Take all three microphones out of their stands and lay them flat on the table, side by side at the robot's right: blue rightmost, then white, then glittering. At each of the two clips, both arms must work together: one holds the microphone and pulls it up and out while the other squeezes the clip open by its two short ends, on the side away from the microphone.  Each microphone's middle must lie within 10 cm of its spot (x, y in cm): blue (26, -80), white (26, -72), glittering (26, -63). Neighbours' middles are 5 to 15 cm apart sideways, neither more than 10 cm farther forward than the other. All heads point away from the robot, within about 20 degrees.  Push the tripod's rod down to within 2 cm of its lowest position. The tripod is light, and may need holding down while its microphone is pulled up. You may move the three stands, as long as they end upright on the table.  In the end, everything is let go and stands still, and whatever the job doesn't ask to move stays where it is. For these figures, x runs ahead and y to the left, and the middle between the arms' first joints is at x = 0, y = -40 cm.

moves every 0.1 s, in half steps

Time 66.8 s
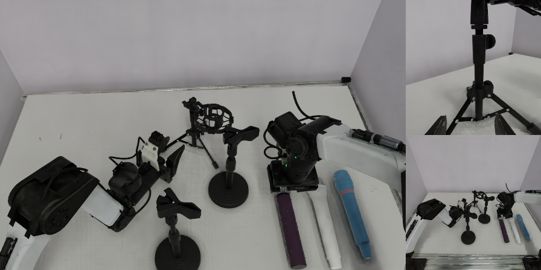C550 R551691365495599512400496494062 L482688400557495582582501443049

R532392456484504491500 L494406492521500485500
R537422448479504487500 L494410492521500485500
R539464442477504487500 L496426494517500487500
R537486448479504487500 L496454496511500491500
R532498454481504489500 L498484496
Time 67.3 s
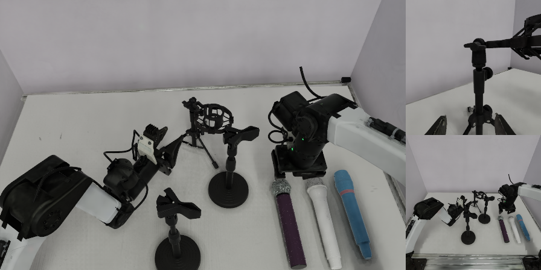C550 R551679364496599510400496494062 L481677400556485581582501443049

R530498460483504489500 L498496498
R528498463484504491500
R526498465486504491500 L500496498
R526498467486504491500 L500496498
R524498467488504491500 L498496498
R524498467488504491500 L500496498
R524498469488504491500 L500496498
R524498467488504491500 L500496498
R524498467486504491500 L500496498
R526498467486504491500 L500496498
R526498467488504491500
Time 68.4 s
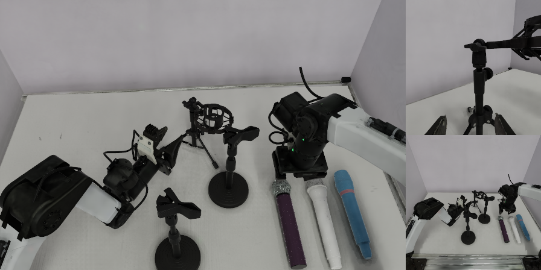C550 R552679364496600509400497494062 L481677400556484581582501443049

R524498469488504491500
R524498469488504493500
R524498469488504491500
R524498467488504491500
R524498467486504491500
R526498467486504491500
R526498467488504491500
R524498469488504493500
R524498469488504493500
R524498467488504491500
R526498467486504491500
R526498467486504491500 L494496500498508502500
R524498467486504491500 L490492501496516504500
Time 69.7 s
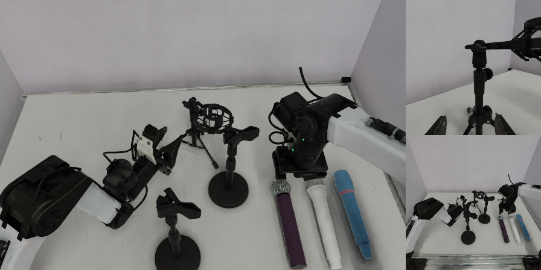C550 R552679364496600509400497495062 L481677399557484581582501443049

R524498469488504491500 L482480505492532508500
R524498469488504493500 L476472509489544509500
R524498469488504493500 L484470509487556513500
R524498469488504491500 L498476506483564515500
R526498467488504491500 L530488508481566517500
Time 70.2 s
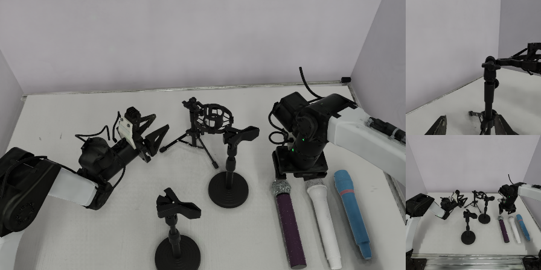C550 R552679363496600509400497495062 L473669403572489568569501427049

R526498467486504491500 L553486515483564517500
R524498467486504491500 L561490513485550513500
R524498467486504491500 L558504509485538511500
R524498469488504493500 L538528504485524509500
R524498469488504493500 L524542501485516509500
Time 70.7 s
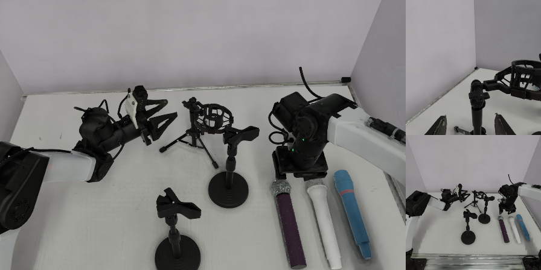C550 R552679363496600509400497495062 L480661406586493550551502414049

R524498469488504493500 L516546501488510507500
R524498467488504491500 L514544503488508507500
R524498467486504491500 L512540505492506506500
R524498469488504493500 L512538505492506506500
R521498473490504493500 L512536505494506504500
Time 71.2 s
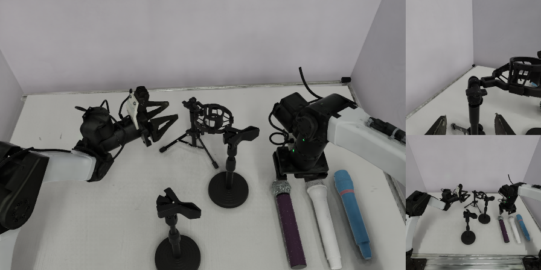C550 R552679363497600508400497495062 L481662406587495549549501413049

R519498475490502493500 L512536505494506504500
R519498475490502493500 L510536505494504504500
R519498475490502493500 L510536505494504504500
R519498475490502493500 L510536507494504504500
R519498475490502493500 L510536507494504504500
R517498479492502496500 L510536507494504504500
R515496485494502496500 L510536507494504504500
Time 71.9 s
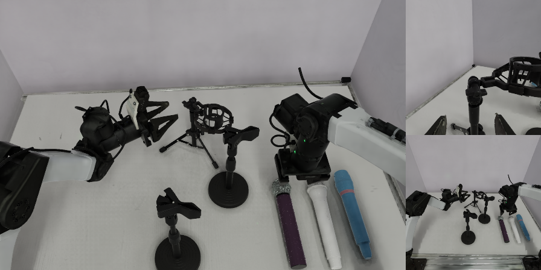C550 R554678361499600505400499495062 L481662406587495549549501413049

R511498491 L510536507494504504500
R508500494 L508534504494504504500
R506502496 L506524502494504504500
R504502498 L504510500
R504502498
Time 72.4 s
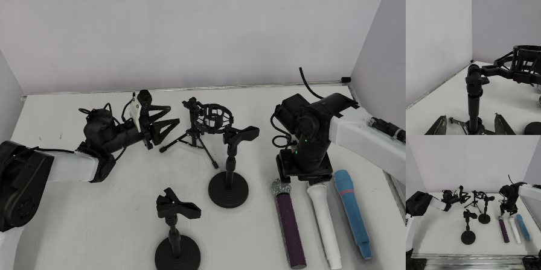C550 R554678360499600504400500495062 L481667406588498548548499412049

R504502498 L504498500
R504502498
R504502498
R504502498
R504502498
R504502498
R504502498
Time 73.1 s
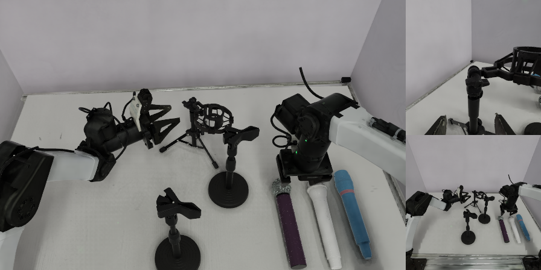C550 R554678360499600504400500496062 L482666407588498548548499412049

R504502498
R504502498
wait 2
L512502505502502500500
L524504509504502498500
L533506514
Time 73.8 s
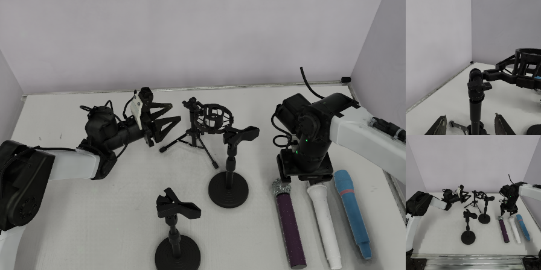C550 R554678360499600504400499496062 L483666408588497547547500412049

L539510512504502498500
L542508510
L539504512504502500500
L535502514
L533502518
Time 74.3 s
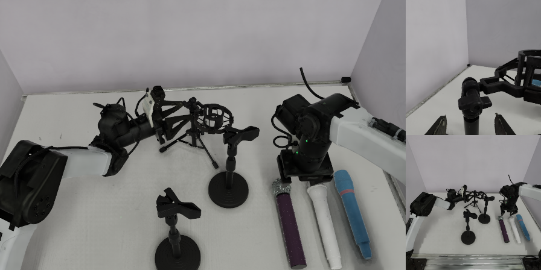C550 R555678360500600504400500496062 L490666410590495544544501410049

L527506515502498500500
L523508511
L516510509
L512510509
L510504507500496500460
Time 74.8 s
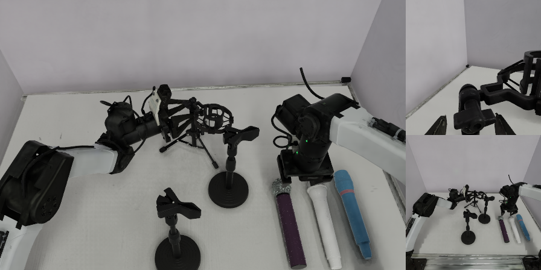C550 R555678360500600504400500496062 L493667412590495543543502410043

L508502506500496500460
L506504504500496500464
L506504504500496500479
L502610494473496515479
L499718486447496527479
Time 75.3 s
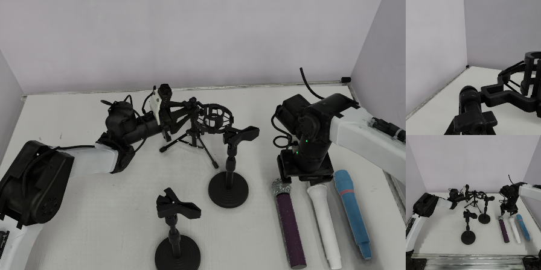C550 R555678360500600504400500496062 L494667412590494543543502410022

L497748480442498529490
L493776476438498531490
L493760476438496533490
L491730476440496531490
L491730476436496535490
